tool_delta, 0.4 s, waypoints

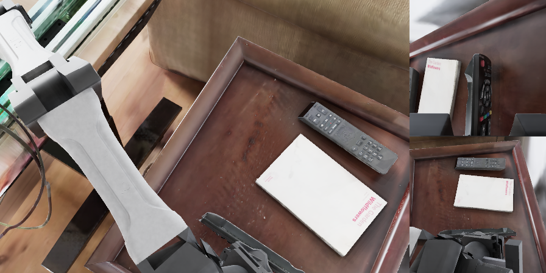R 79 727 118, 69 69 21, -42 62 -67, 16. Camera 1025, 0 92 40, 100 0 0

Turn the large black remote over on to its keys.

R499496510511503508484
